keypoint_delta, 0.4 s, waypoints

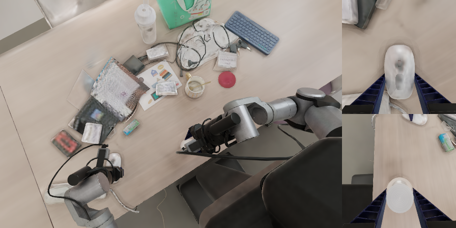R 77 820 17, -50 82 -29, -50 0 87, 55. L -260 910 -82, 1 98 21, 100 0 -1, 62. Camera 928, 0 98 18, 100 0 0

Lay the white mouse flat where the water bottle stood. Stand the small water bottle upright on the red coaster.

R500476500497499506503499495 L499479500494499500507500499
